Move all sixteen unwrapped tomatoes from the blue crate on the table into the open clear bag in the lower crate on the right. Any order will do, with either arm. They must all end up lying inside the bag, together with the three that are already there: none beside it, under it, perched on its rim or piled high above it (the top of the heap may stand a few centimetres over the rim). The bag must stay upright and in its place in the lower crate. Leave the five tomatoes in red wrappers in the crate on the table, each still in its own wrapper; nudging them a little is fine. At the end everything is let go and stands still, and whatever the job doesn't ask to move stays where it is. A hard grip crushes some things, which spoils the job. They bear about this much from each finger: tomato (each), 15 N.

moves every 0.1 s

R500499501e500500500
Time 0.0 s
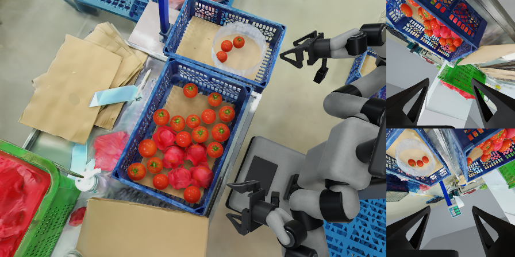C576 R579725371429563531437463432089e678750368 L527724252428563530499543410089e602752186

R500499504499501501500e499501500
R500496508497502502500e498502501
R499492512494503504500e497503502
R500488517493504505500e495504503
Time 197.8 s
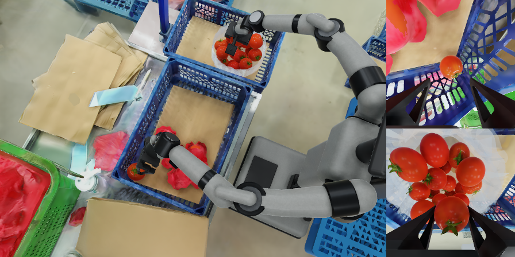C576 R552817434504599516409497541063e612719381 L456779285451580465487453412083e541710252

hold
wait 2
R500508501 L496507497501500500495
R500517501 L491514493500500501495
R500522501 L489520488499499501495
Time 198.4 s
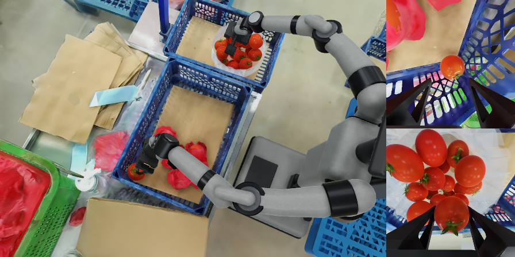C576 R552820435503599517409496540063e611722381 L454782284450580466487454412079e541711253

R501524499 L491522488
R499520500 L491519492
R499518501 L491516493499499500500
R499510501 L493515494
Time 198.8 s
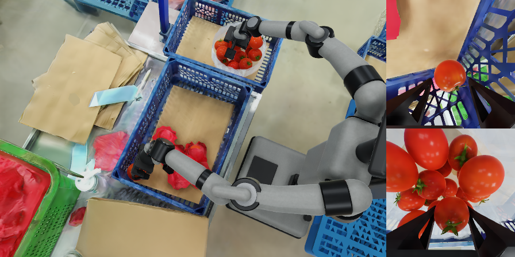C576 R552828435504599516409497540063e608727379 L449788280450579465490455412078e540716256

R500504499 L495516495
L499511498
L502506498
R499498502 L502502500
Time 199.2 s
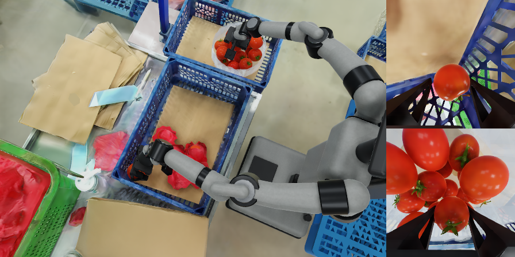C576 R553829435504599516409497540063e607728379 L448792279450579465490455412078e540718259

R499498502
hold
L502501498
L501501498
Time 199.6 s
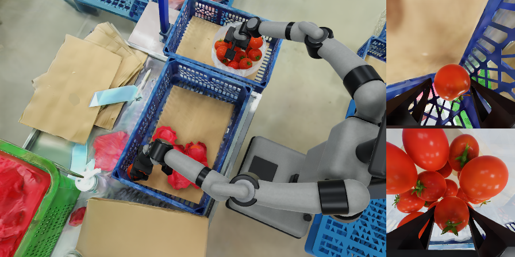C576 R552829435504599516409497540063e607728379 L448792280450579465489454412078e540718259

hold
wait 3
R500500500500500501527 L500500499500500500495
R500500500500500501527 L500500499500500500495
R501501500500500500518 L500499499500500501495
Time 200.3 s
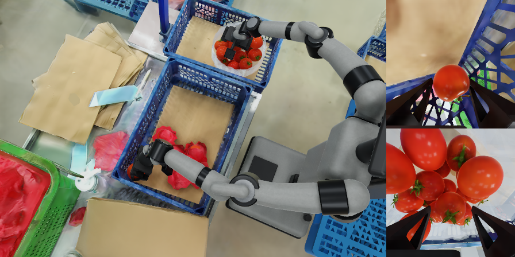C576 R552828435503599516408496540088e607728379 L448792279450579465489454412073e540718259

R502502499 L500499501500500501495
R502502499 L500499502501500500495
R501502499 L499499501501500500495
L500500502500500500495
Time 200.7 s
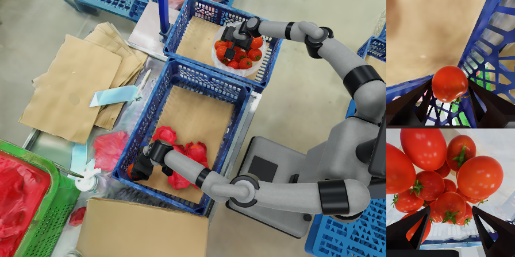C576 R552828435503599516408496540089e607728379 L448792279451579465489454412068e540718259

L499500502500500501495
L500500501500500500495
R500490498 L503497502501500499508
R500479497 L505493504
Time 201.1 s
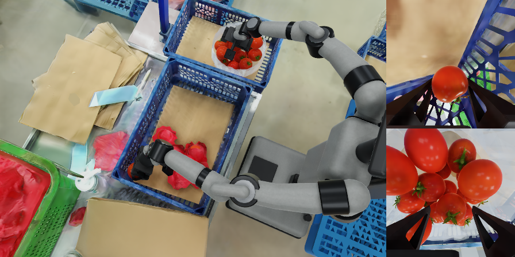C576 R552827433503599515408496540089e609726380 L449792279451580465489455412068e540717258

R498459496498501501500 L513482509505501496500
R498443497496502503500 L518471514508502493500
R494434489491503507500 L525460524516502488500
R491432482486503509500 L530456527521501483500
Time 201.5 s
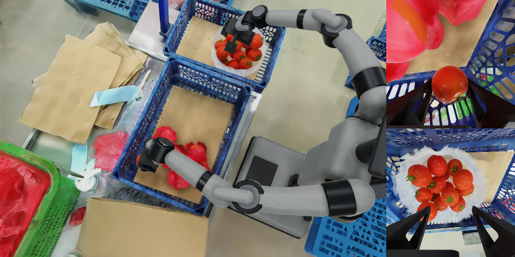C576 R549807428497600504410495543089e617713382 L460784289464592482480473406068e541711254

R486438470481502510500 L532461530525501481500
R481444463478501512500 L530467532528500482500
R476449455473500514500 L530474529530499482500
R475454452471499514500 L529475526530498483500
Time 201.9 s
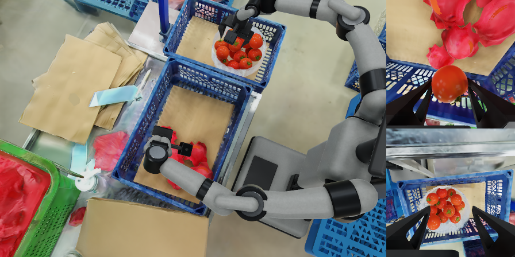C576 R540784411479593471411494546089e623706383 L473772303490597521478518404068e541707249

R476458452469498513500 L529474526531499485500
R477463450468497512500 L531476527531500486500
R478466449467496511500 L532476529533500488500
R478466449467495510500 L531480527533499489500
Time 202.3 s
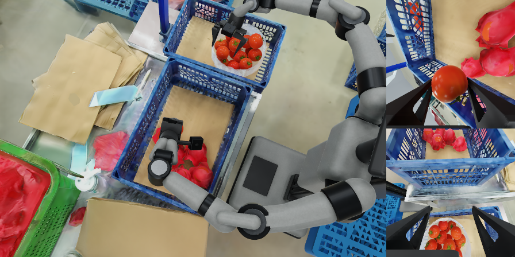C576 R530767392466565433411499545089e624708384 L487762317508579561484562423068e542708237

R477465447467494509500 L536478529534500490500
R476465442467493509500 L537476533534500491500
R476466439469494507500 L539476534528501494500
R477467440473495505500 L536478532522501496500
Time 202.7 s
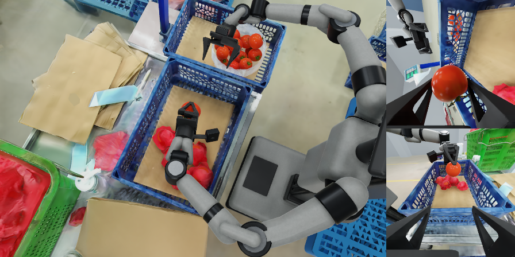C576 R521752370466526410407506537089e620714385 L503753331516545588492589456068e544712227

R478476443480496503500 L528483524513501498500
R478483446486497503500 L517486516508500500500
R485495459493498501500 L506492506503499500500
R490502470497499500500 L501495501
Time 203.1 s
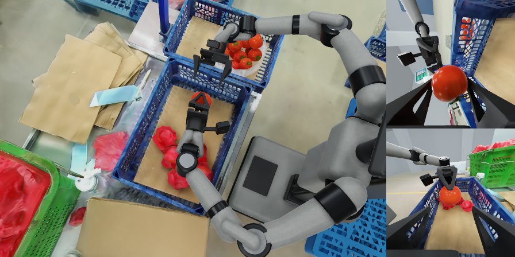C576 R514746350469509405405508531089e616717384 L510750337518537591492593464068e544713226

R495506485 L498497498
R498503495 L497497498
R500502499 L497496499
R500502500 L498496499
